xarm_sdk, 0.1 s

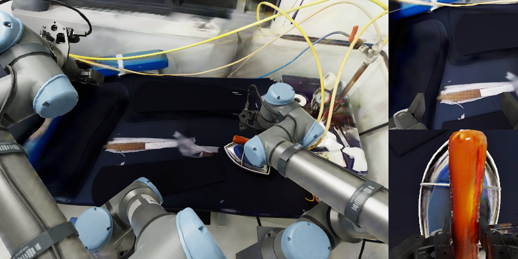R 358 -218 132, 0 -1 -100, 98 -20 0, 33. L 374 368 424, 48 1 -87, -1 -100 -1, 87. Camera -98 10 922, 55 3 -84, 6 -100 1
right.set_servo_cartesian([358.2, -217.6, 132.4, -179.9, 0.5, 78.4])
right.set_gripper_position(320)
left.set_servo_cartesian([374.4, 367.8, 424.2, -179.1, -29.0, -1.3])
left.set_gripper_position(847)

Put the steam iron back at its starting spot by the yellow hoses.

right.set_servo_cartesian([373.5, -260.2, 131.7, -180.0, 0.1, 71.0])
right.set_gripper_position(4)
